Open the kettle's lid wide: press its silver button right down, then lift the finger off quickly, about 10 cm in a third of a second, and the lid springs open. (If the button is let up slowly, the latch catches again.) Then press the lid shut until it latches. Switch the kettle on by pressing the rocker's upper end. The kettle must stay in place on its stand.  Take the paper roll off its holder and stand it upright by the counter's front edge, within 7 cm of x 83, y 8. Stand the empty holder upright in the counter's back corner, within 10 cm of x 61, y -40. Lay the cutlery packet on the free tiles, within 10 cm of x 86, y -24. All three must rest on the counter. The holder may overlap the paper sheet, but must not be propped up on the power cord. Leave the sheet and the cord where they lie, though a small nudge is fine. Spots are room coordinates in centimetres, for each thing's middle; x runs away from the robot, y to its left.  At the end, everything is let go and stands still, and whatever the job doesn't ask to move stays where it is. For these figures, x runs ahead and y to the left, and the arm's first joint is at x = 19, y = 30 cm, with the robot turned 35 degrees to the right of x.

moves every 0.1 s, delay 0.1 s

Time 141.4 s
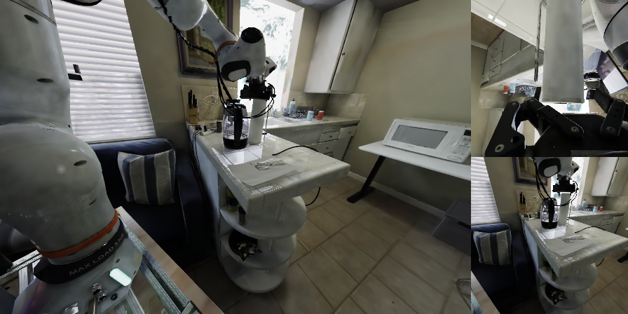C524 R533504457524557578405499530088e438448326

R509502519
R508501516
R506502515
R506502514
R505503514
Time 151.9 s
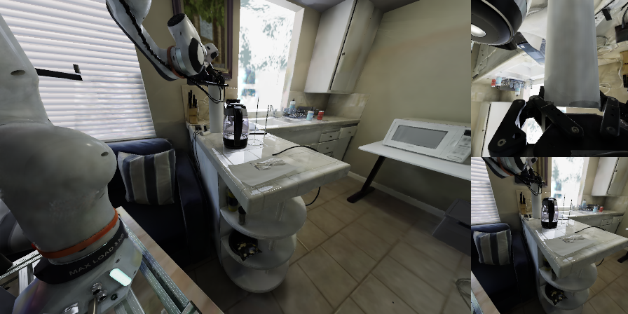C524 R471492469527556579405502531078e424442312

R496529498
R496524498
R495517498
R495513498
R494511498
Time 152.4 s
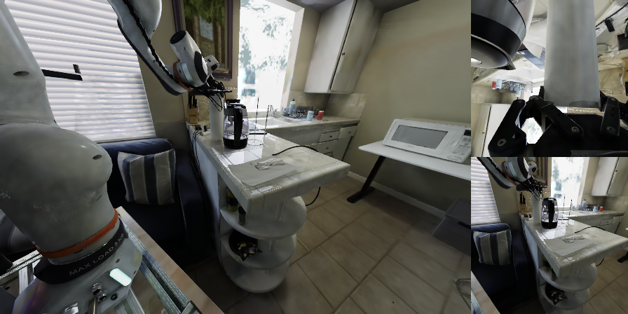C524 R472501468528555578405502532078e426442315

R494510498
R494510498
R494510498
R494509499
R494507499
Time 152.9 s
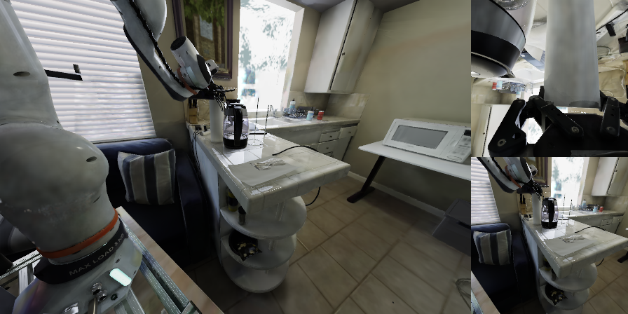C524 R472505468528555578405502532078e427443316

R494504500
R494501500
R494501501
R494501501
R494501501
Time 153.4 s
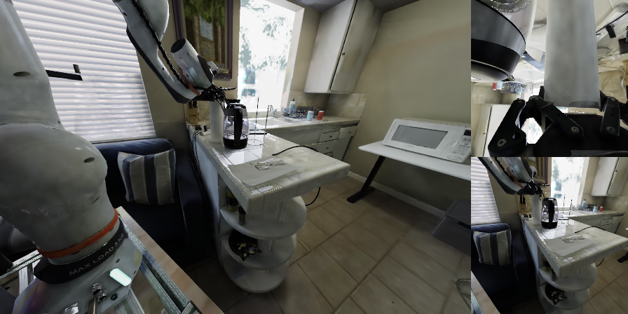C524 R472506468528555579405502532078e427443316

R494501501
R495501501
R496501501
R498501500
hold
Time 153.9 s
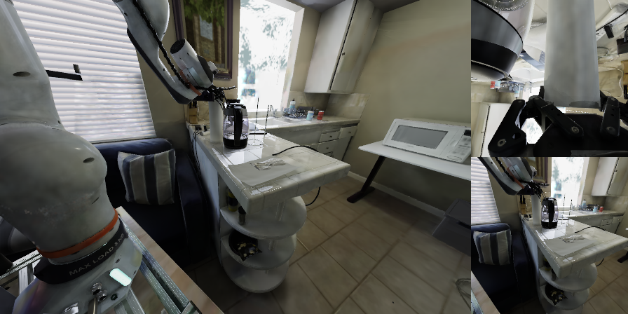C524 R470506468527554580405502531078e427443316

hold
hold
R499501500499500500514
R499501500499500500511
R499501500499500500511
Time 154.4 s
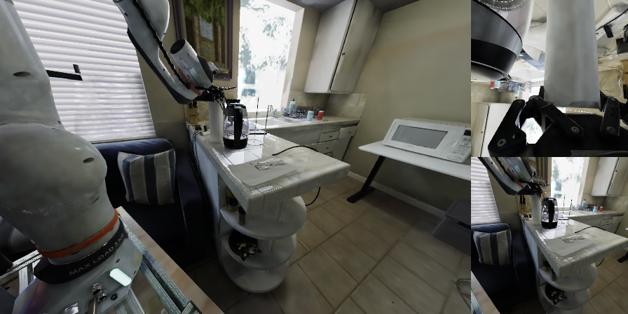C524 R470506468527554580405502530082e427443316

R500501499499500500506
R502500499
R502500498
R501500498
R499500498
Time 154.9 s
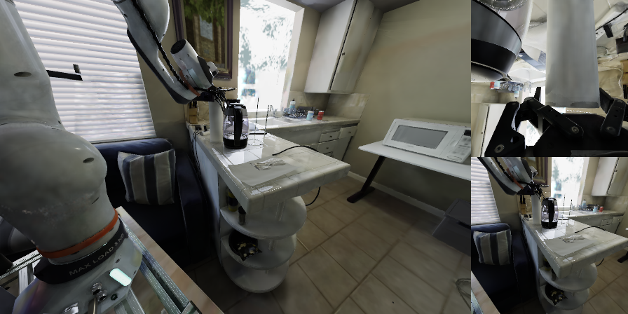C524 R471506468527554580405502530088e427443317

R499500498
R499500498
R499500498
R497484488
R494468478
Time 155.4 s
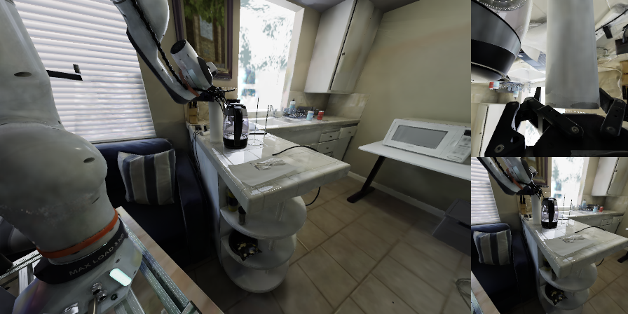C524 R470506468526554580405502530088e426443314

R491455469
R489448462
R506457465498499500495
R524469471497498500495
R526484481497498501500
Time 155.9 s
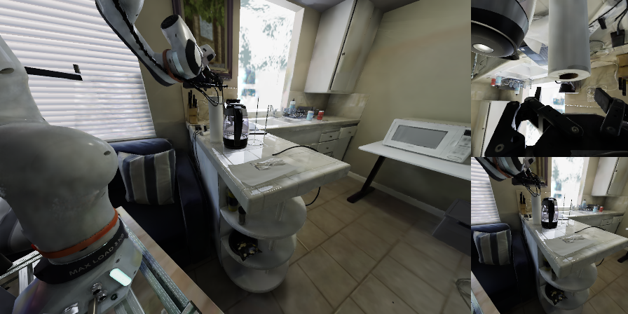C524 R470490459526555579405502530083e424441304

R533494491497498501495
R537498499497497501494
R543497504496497500495
R535493507497498499500
R537492510497498499494
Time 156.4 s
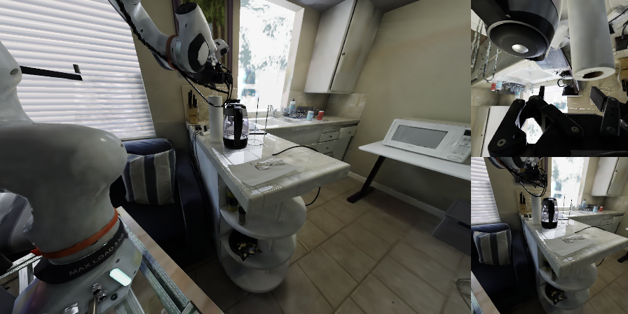C524 R484490454522559577404501527078e428441301

R540492512497497499494
R548493512497497500495
R540492512498498499500
R542491513498499498493
R544492513497498498493
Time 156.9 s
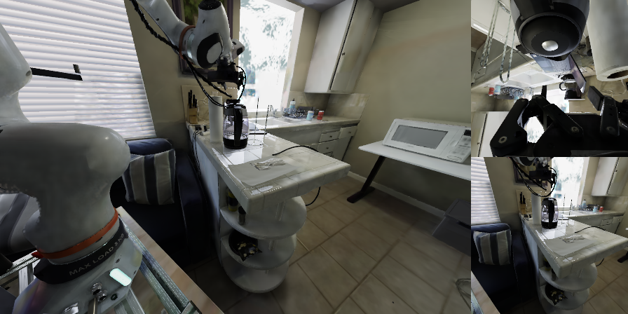C524 R497490455518562576403499524070e430442306

R550493513497498498494
R543493512497499497500
R545493512497499497492
R547495512496499497492
R553496511496499498494
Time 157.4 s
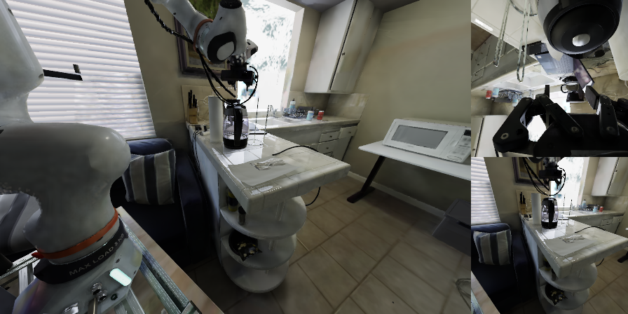C524 R509490456513565575402497519056e430443314

R549497509496500497500
R546497509496500497493
R540498509497500497493
R537498509497500497492
R535498507497501497500
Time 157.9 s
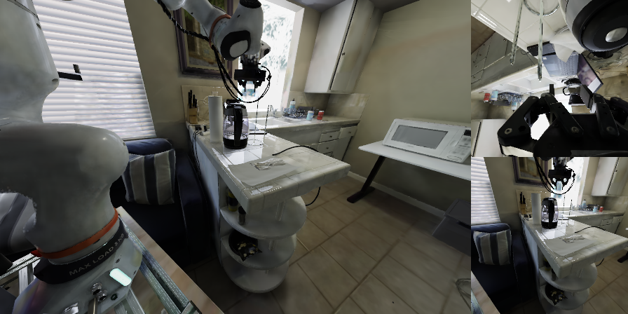C524 R521491457511567573401497517049e431446324

R531498506497501497500
R528498506498501497500
R525498506498501498500
R524498505498501498500
R524498504498501498500
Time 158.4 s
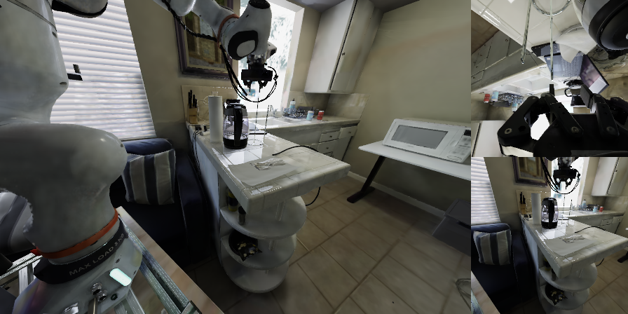C524 R526491458510568572401498516049e433448329

R523498504498501498500
R520499504498501498500
R517499504498501498500
R515499504498501498500
R513498503
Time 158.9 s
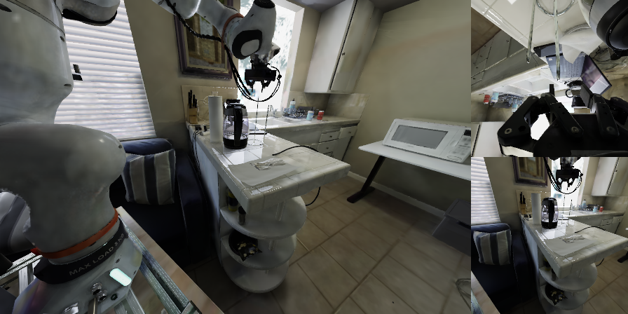C524 R529491458510569572401498516049e434449332

R513498503
R512498502
R511499502
R507500501
R504500501
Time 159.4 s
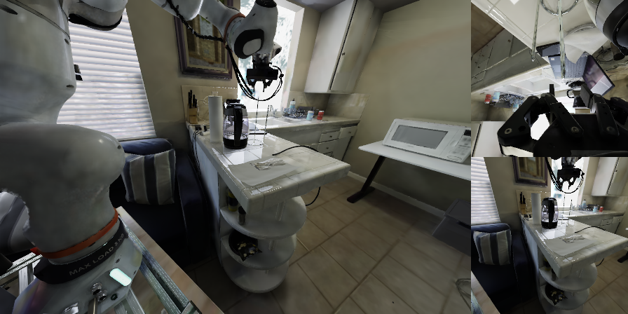C524 R532491459511569571401500516049e435450333

hold
hold
hold
R499500498
R499500498
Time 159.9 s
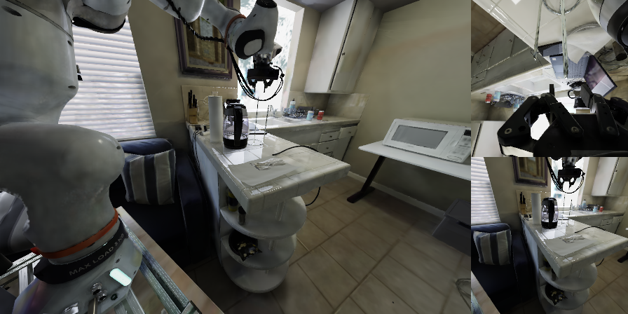C524 R532491459512569571401500516049e435451334

R499500498
R499500498
R499500498
R499500498
R498500499
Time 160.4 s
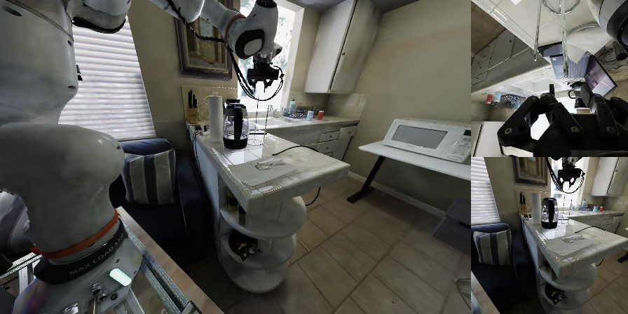C524 R533491459512570571401500517049e435451335

R499513506
R500526513501498500500
R501531515
R505536517
R507536518
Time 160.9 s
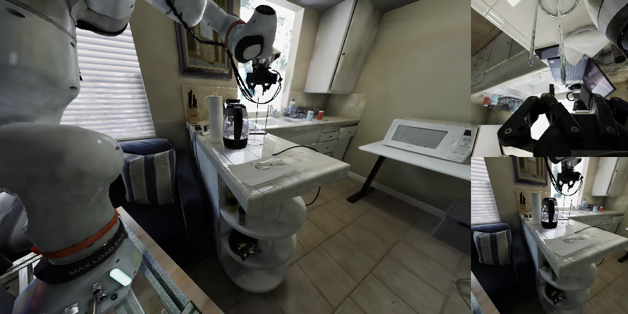C524 R531497462509571570401498515049e436452337

R508527516502500497495
R508518513502500497495
R508508509503500497460
R508501507504500497460
R508497506504501497460
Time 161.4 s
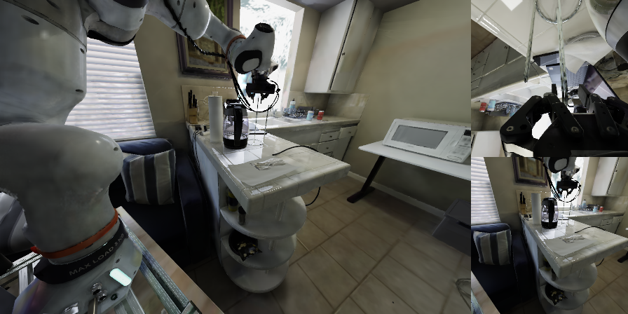C524 R531505464509572569401498515031e437455340

R507497506504501497470
R506498506503500497480
R505499506503500497490
R505500506503500498500
R505500505
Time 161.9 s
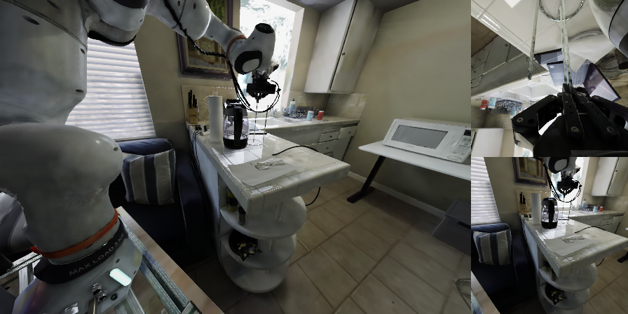C524 R532505465510570571401499515004e437455341

R504500503
R503501501
R502501500
hold
hold
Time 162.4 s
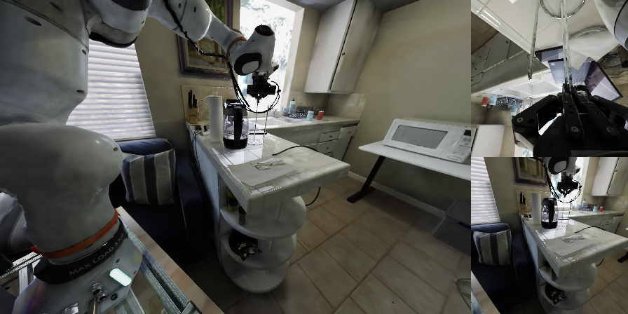C524 R533505466511569572401500515004e438455341

R506483499
R512466499
R515449499
R515437499
R510450498
R504468499497501502497
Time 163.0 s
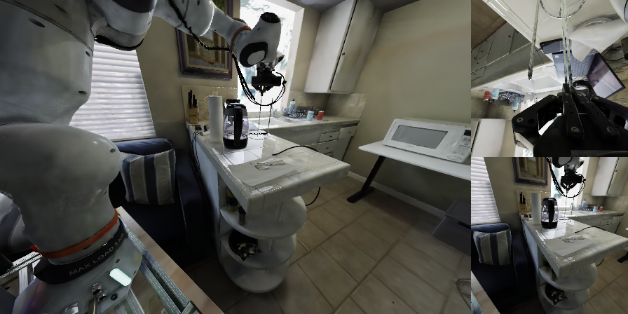C524 R539491466511567573401501514004e440456342

R500487499496501502497
R497497500496501502497
R496498499496501502497
R496496497497502502497
R497493496498502502497
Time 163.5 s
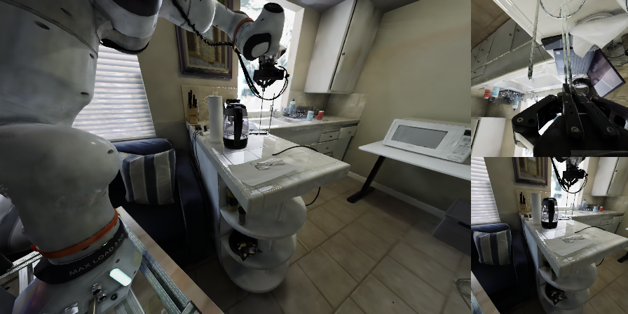C524 R539489467511569572401501514004e441457343

R498493496
R498496497
R497498498
R497500499
R497501500
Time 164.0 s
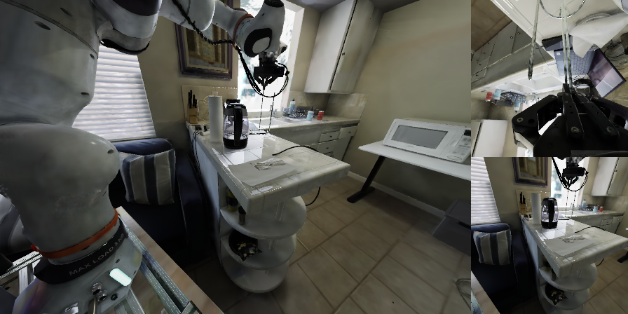C524 R539487466512569571401500516004e442457343

R497501499
R498501499
R499501498
R499501498
R499501498
R499501499
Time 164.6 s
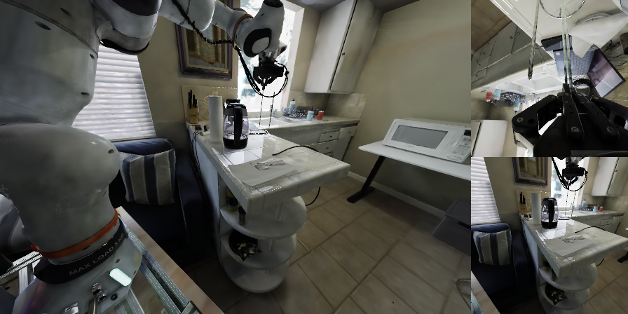C524 R539487466511570571401500516004e441457343

hold
hold
hold
hold
hold
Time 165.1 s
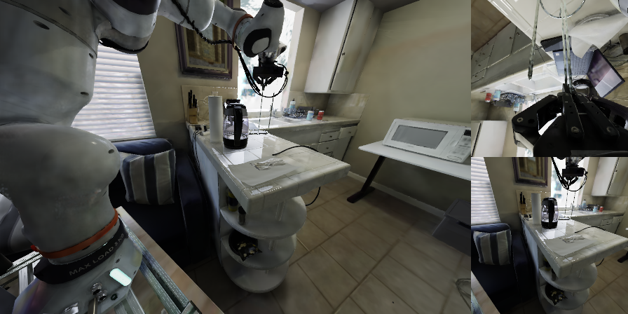C524 R538487466511570571401500516004e441457342

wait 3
R511499489500503500497
R521499478500507500497
R530498468500511500497
R534498462500513500497
R534498461500514501497
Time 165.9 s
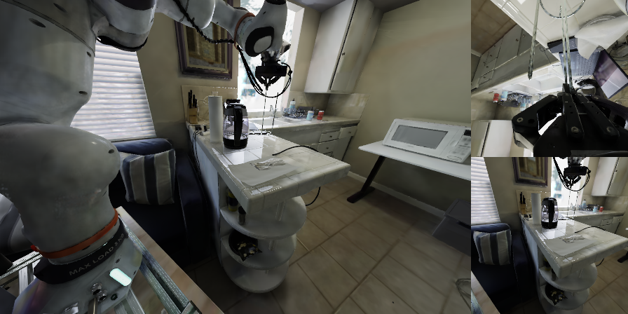C524 R546487459518570570403501524004e441456340

R532498462500514501497
R531498463501514501497
R531498464501514501497
R531498464501514501497
R532498464500514501497
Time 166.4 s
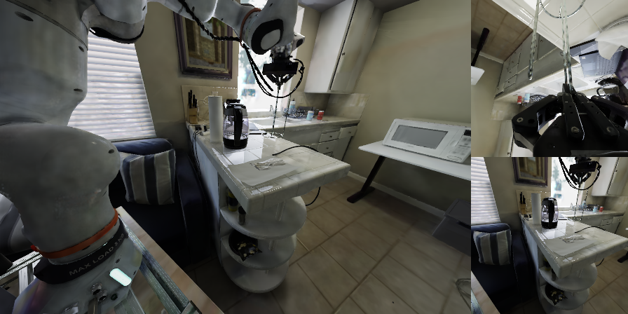C524 R559487445529569566408501540004e441453336

R532498464500514501497
R533498464501514501497
R533498464501514500497
R534498463501514500497
R534498463500514500497
